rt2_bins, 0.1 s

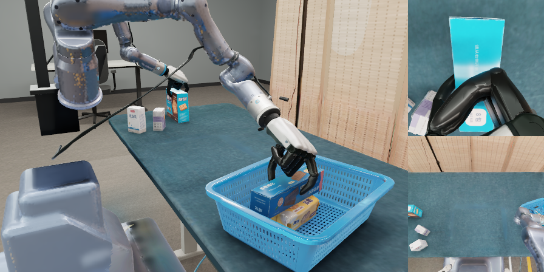R 380 -472 93, 0 0 -100, 33 -95 0, 68, tips -23 85 127, -34 140 136, -34 78 85, -46 79 69, -62 78 62. L 463 495 114, -1 0 -100, 100 1 -1, 49, tips 22 91 120, 39 132 134, 37 79 83, 48 81 66, 63 82 57. Camera -45 -1007 414, 38 87 -30, 92 -40 0

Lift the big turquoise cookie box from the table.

0 127 129 134 130 129 129 62 128 128 128 128 128 128 128 128 128 128 128 128 128 128 128 127 126 133 124 129 129 255 128 128 128 128 128 128 128 128 128 128 128 128 128 128 128
